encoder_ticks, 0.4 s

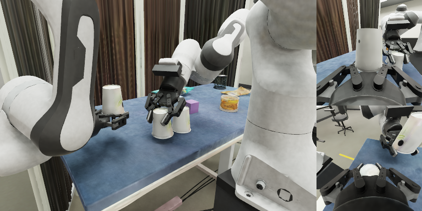R joints -8 70 61 -118 -34 167 -101, 293 344 77, -33 67 -66, 91 42 -3, 43. L joints 56 41 3 -121 -61 84 120, 383 439 89, 46 -88 -8, -88 -47 0, 61. Camera -152 632 302, 79 -52 -32, -55 -84 0
1959,2846,2746,707,1665,3947,901,43,2680,2515,2079,674,1355,3002,3413,61

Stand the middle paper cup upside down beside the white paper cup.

1985,2880,2733,743,1654,3967,880,43,2680,2518,2078,676,1356,3001,3413,61
